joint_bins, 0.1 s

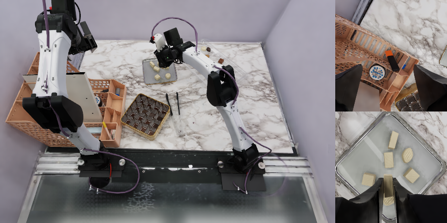R joints 33 144 132 -33 -15 -18, 520 61 80, 44 59 -68, 82 -57 3, 13. L joints 4 94 110 -68 -16 -20, 373 377 293, 55 33 -77, 52 -86 0, 86. Camera -189 15 839, 48 1 -88, 2 -100 0

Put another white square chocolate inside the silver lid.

132 137 141 123 131 131 0 128 128 128 128 128 128 253
